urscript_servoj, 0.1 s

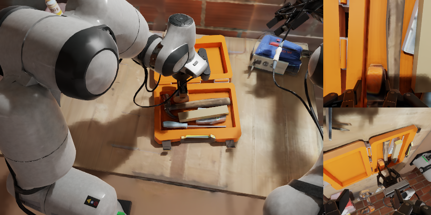R joints -12 54 -3 -49 45 67 83, 651 -233 247, -38 72 -58, -90 -14 41, 79. L joints -13 15 -11 -132 7 147 48, 485 69 68, 0 0 -100, -97 -22 0, 43. Camera -107 -6 915, 51 14 -85, 15 -99 -8
servoj([-0.2050, 0.9497, -0.0566, -0.8493, 0.7826, 1.1634, 1.4425]) # right
rq_move(29) # right
servoj([-0.2188, 0.2677, -0.1867, -2.3020, 0.1195, 2.5643, 0.8430]) # left
rq_move(132) # left

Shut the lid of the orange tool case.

rq_move(27) # right
servoj([-0.1999, 0.1608, -0.1977, -2.2696, 0.0657, 2.4204, 0.8778]) # left
rq_move(131) # left
